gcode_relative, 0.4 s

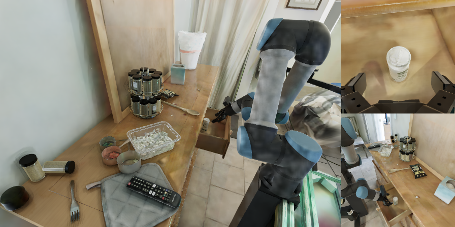R 366 -381 189, 67 1 -74, 2 -100 0, 85. Camera 231 607 806, 36 -76 -54, -89 -46 6

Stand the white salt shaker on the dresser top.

G91 G1 X12.8 Y-0.2 Z-15.9 A0.1 B0.0 C0.4 S79.0
